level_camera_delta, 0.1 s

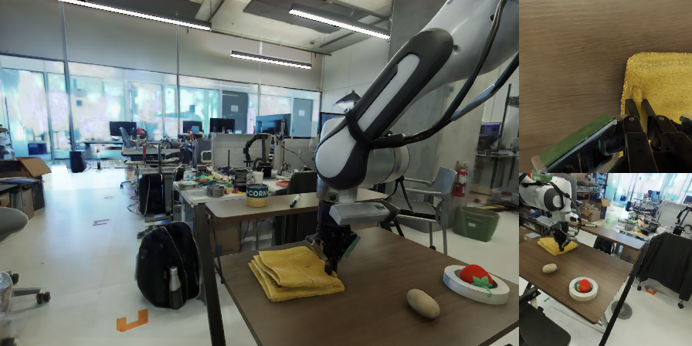R 178 316 551, 1 100 0, -95 1 -32, 9. Camera 341, 1 17 99, 100 -3 0

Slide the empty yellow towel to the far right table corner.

R579496536500496501491
